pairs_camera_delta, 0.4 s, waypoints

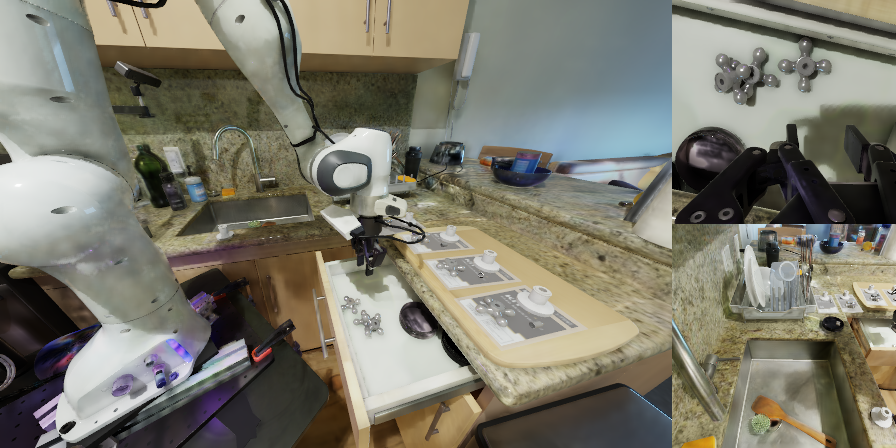R 80 119 557, 1 91 42, -42 -38 83, 40. Camera 534, -2 -89 -46

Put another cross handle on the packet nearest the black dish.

position x=-7 y=+46 z=+11 rotation rx=+1.6 ry=-0.4 rz=-1.2 grip=+1
